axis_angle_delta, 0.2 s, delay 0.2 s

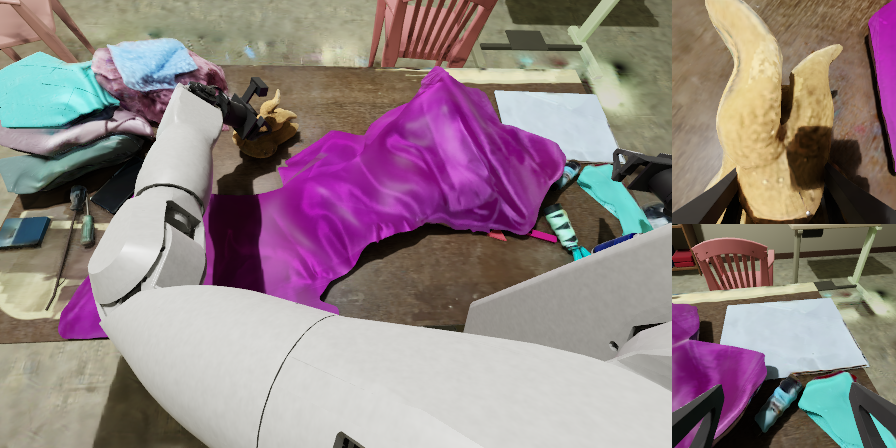R 430 -401 217, 91 -20 -37, -22 -98 1, 89. L 678 444 71, 35 -54 -77, -84 -55 0, 49. Camera 72 324 752, 40 -8 -91, -8 -100 5

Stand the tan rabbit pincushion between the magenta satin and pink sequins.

right position: 0.0 0.2 -0.2; rotation: 0.11 0.81 -0.57 0.1
left position: 0.0 0.1 -0.3; rotation: 0.60 0.62 -0.51 0.3; gripper: 4.7
